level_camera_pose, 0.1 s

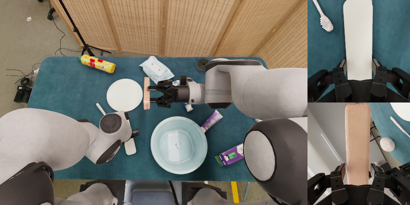R -20 643 290, -100 0 -1, 0 86 -50, 48. L -143 847 142, 0 100 2, 96 -1 28, 48. Camera 871, -1 93 37, 100 1 0
R495661322400500499500586450048 L464712286500600502596499528048

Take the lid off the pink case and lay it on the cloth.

R495661322400500499500586450039 L465714286500600500596501527038
